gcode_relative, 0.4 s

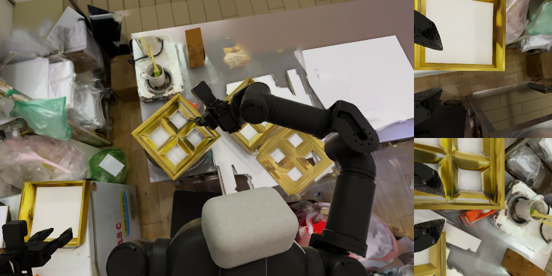R 460 104 214, 32 35 -88, 73 -69 0, 39. L 4 584 205, 37 2 -93, 8 -100 1, 61. Camera 155 69 1102, 23 1 -97, 5 -100 0

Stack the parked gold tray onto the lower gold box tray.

T1 G91 G1 X4.7 Y4.8 Z-12.3 A0.0 B0.0 C0.0 S39.5
T2 G91 G1 X0.0 Y0.0 Z0.0 A0.0 B0.0 C0.0 S60.7
